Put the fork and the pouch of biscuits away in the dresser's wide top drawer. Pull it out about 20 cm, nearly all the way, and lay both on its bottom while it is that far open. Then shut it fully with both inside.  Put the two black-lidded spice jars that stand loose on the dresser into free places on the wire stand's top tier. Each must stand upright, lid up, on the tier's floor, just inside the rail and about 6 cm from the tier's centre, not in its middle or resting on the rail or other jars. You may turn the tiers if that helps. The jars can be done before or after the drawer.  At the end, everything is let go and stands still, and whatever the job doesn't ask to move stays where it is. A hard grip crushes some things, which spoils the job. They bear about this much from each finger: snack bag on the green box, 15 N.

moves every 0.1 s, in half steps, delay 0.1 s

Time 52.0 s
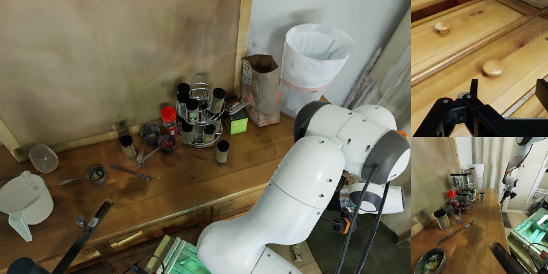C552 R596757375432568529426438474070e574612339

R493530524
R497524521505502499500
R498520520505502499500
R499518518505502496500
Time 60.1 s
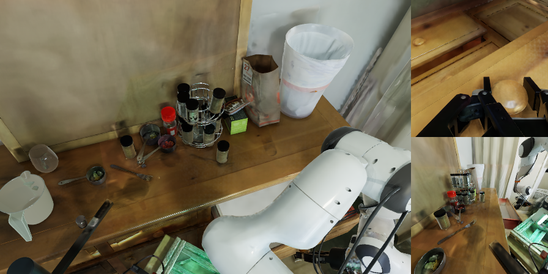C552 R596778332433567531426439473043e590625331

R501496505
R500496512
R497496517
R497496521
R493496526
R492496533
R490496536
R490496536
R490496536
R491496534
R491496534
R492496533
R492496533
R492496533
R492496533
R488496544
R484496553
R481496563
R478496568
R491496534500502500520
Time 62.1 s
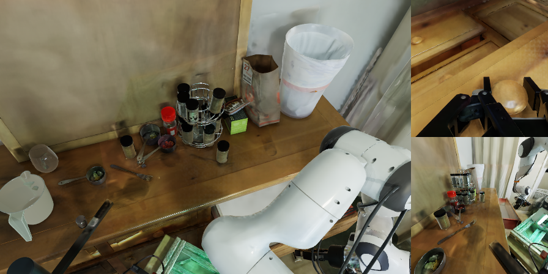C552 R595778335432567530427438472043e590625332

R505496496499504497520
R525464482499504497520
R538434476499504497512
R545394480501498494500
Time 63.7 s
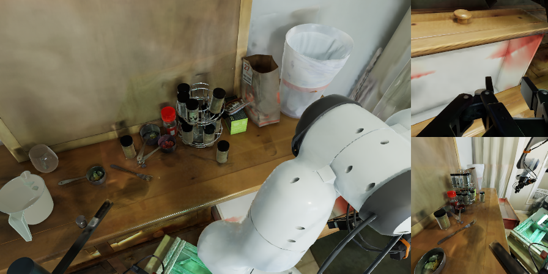C552 R604717340442580517424454455029e556583305

R399458567505490480500
R416472554506494483500
R417476553506494483500
R414480553506494483500
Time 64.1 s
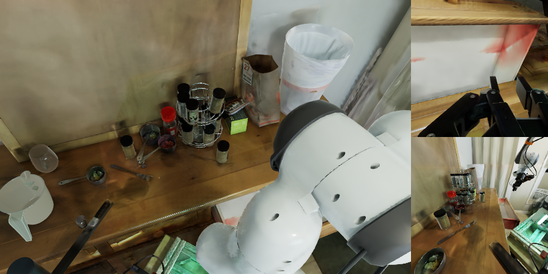C552 R595711347445583514424458451028e547579297

R407480558506492483500
R419486549505494484500
R415486552505492484500
R413488551506492483500
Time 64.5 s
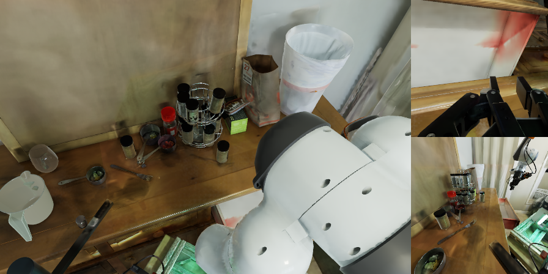C552 R585708353449585512424462447028e541577289

R404488554507492481500
R419492545506494483500
R413492543506492483500
R411492542506492483500
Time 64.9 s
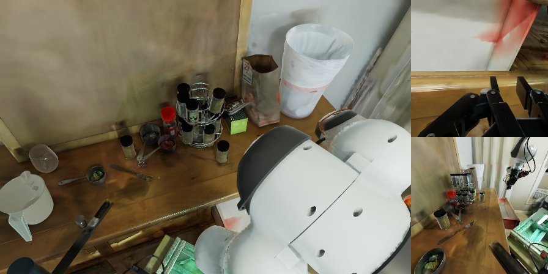C552 R576705360453588510425467443028e536577284

R404490547506490483500
R418494539505494484500
R414494537505492484500
R413494536508492484500
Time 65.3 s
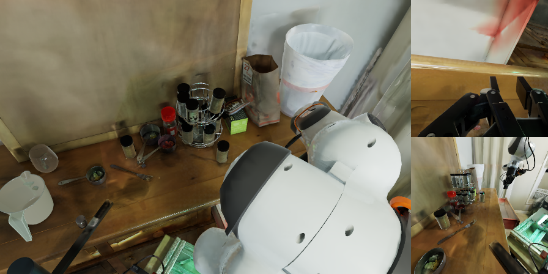C552 R564702367458591507427471438028e532577279

R405494538507490481500
R419498530507494485500
R414498530507494485500
R412498529507492485500
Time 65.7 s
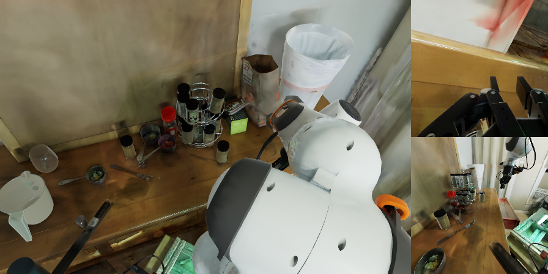C552 R554700371463593505429476434028e529577277

R401496532508492484500
R416500527508494486500
R413500524508492486500
R409500522508492486500
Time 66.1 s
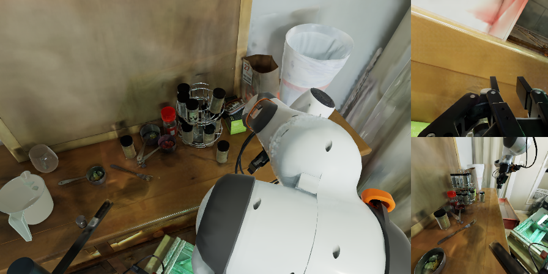C552 R544699376469595504431480430028e527578275

R400500526508492486500
R416502519507494488500
R412502517509494489500
R410502518509492489500
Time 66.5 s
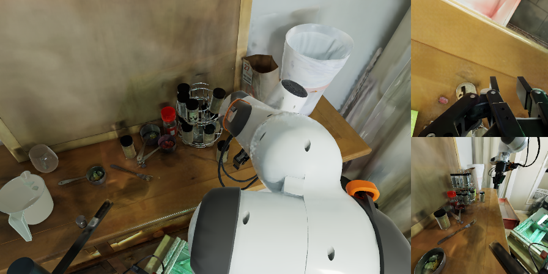C552 R531697380475597502435485426028e525578274

R399500521508492486500
R415500517509494489500
R412500517509492489500
R410500518507492488500
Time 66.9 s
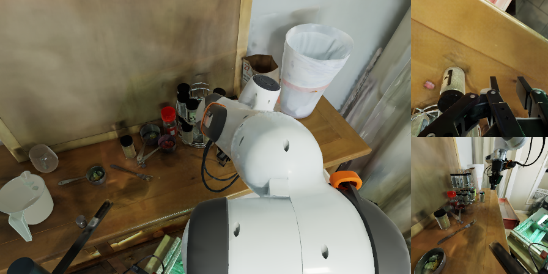C552 R520697382479598502437489423028e524578274

R400500519507490488500
R415504517506492490500
R412508515506492490500
R409512515506492490500
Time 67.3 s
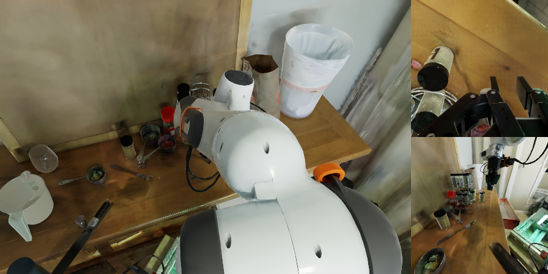C552 R509695384485599503441493420028e523578274

R399512516504490489500
R413512513505492491500
R407514511505490491500
R403514509505490491500
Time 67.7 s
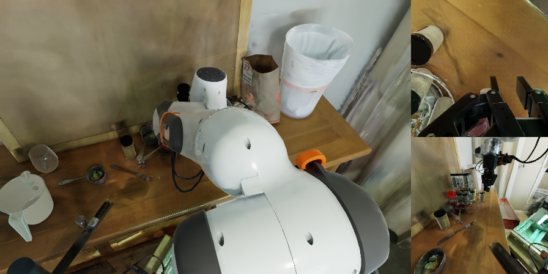C552 R498695385491600503444497417028e521578276

R392516509505490491500
R407516507504492493500
R404516505504490493500
R399518505504490493500
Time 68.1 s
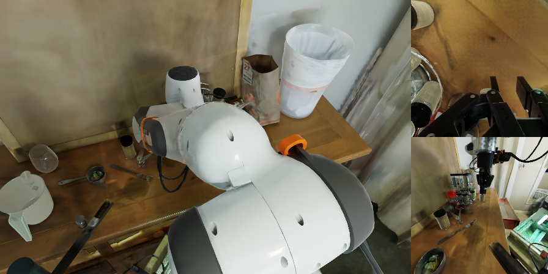C552 R485695386497600503449501414028e520578280

R389518503504490493500
R401518501502492497500
R396520498502490497500
R394520497502490497500
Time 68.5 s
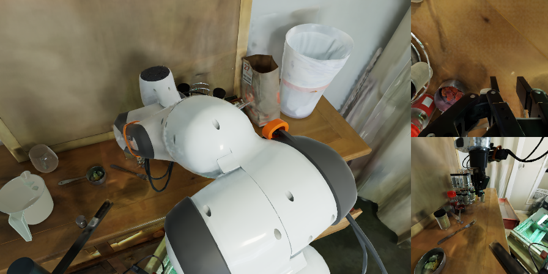C552 R475695387502600505452505412028e518577285

R384522495500490496500
R399520493499492497500
R396524491499492497500
R392526489498490496500
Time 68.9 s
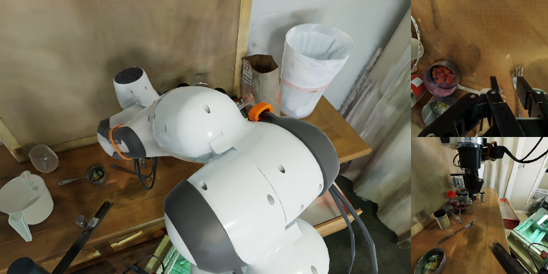C552 R464696388506600507456509410028e517578293

R383528485496490495500
R396526482495492497500
R396532482495492497500
R404536482495492497500
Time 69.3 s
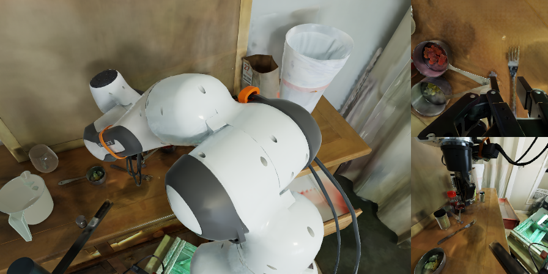C552 R453698389510599508460512409028e516579303

R405538480494492499500
R410538476494492499500
R419532475495494501500
R437534473495496501500
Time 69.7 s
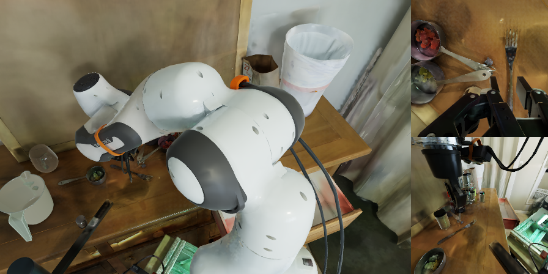C552 R443702390513599509464513408028e515582313

R449534472495496501500
R458534472495496501500
R461532472496496502500
R462530470
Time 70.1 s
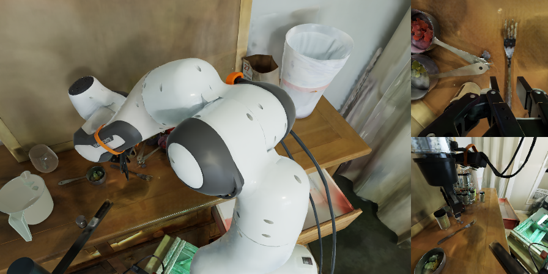C552 R441705391513599508464512408028e514584318

R462530470
R462530470
R462524470498496503500
R462520470497496505500
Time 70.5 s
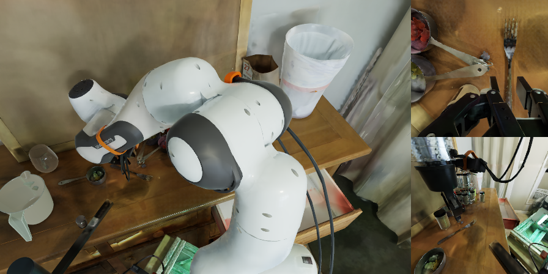C552 R441708391514599507464512408028e514585321

R462514470497496505500
R464512471499496506500
R464510471500496504500
R464510471500496504500
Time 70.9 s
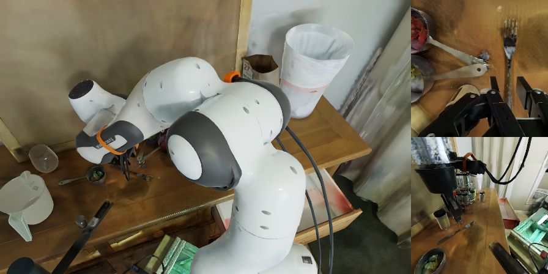C552 R440709391514599507464512407028e514585322

R467510473500496504500
R477508484
R490506494
R500504500
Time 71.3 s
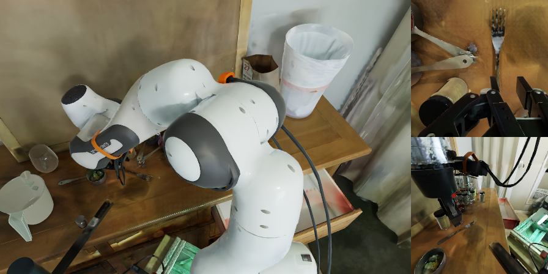C552 R436710387513599507466511407028e512586322

R504502500
R505502499
R504500498
R503500495
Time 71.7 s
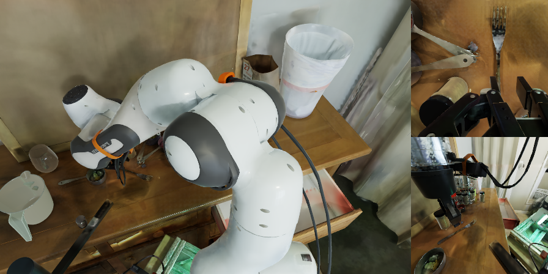C552 R436710387512599507465511407028e512586322

R502500497
R502498497
R502498497
R501496498
R501496498
R501496498
R501496498
R501496498
R503496499
R503496499
hold
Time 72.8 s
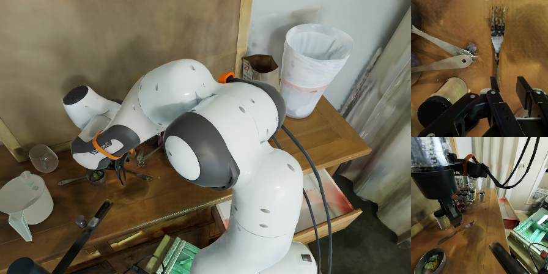C552 R436710387512599507465511407028e512586322

hold
hold
hold
hold
